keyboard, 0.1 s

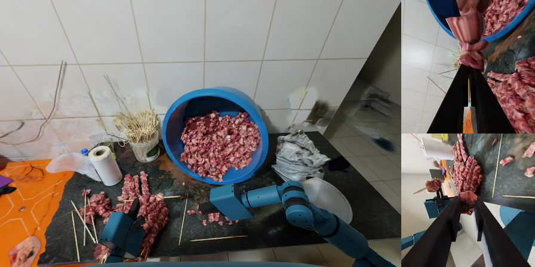R 15 592 303, -81 57 11, 56 82 -7, 16. L -228 600 332, 8 0 100, 34 94 -3, 2. Base. Camera 798, 0 63 77, 100 -1 0

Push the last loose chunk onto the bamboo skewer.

R> a4 r11 s7 j4 x14 L> x2 B 0 0 -0.3
